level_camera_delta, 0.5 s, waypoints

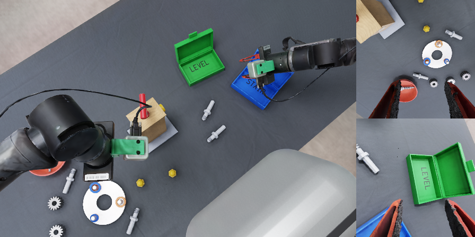R 205 744 374, -73 66 18, -23 -48 84, 39. L -147 561 76, 0 100 -2, 5 -2 -100, 48. Camera 919, 0 96 28, 100 0 0

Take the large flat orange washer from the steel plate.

R381505441447477555501 L469562437502500500498
